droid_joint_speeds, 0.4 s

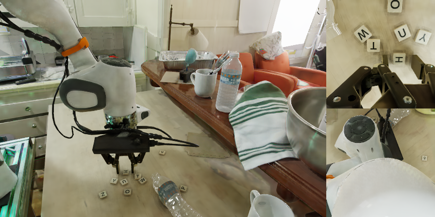R joints 7 5 -23 -155 5 160 -92, 385 -128 14, 1 0 -100, -94 35 -1, 42. Camera 280 -588 474, 40 79 -46, 90 -43 3

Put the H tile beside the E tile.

[0.00, 0.00, 0.00, 0.00, 0.00, 0.00, 0.00, 1.00]
